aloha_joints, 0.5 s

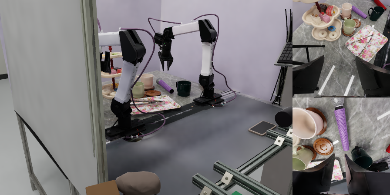R joints 16 92 79 -62 16 44, 314 -237 160, 32 -19 -93, -50 -87 1, 30. L joints 26 73 66 -77 70 83, 249 269 250, 44 -83 -35, -88 -47 0, 85. Camera -881 879 583, 73 -58 -36, -62 -78 0
[0.449, 1.267, 1.145, -1.351, 1.215, 1.450, 0.98, 0.280, 1.614, 1.371, -1.089, 0.275, 0.774, 0.34]

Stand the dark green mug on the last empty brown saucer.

[0.449, 1.267, 1.145, -1.351, 1.215, 1.450, 0.99, 0.154, 1.011, 0.853, -1.142, 0.233, 0.652, 0.41]
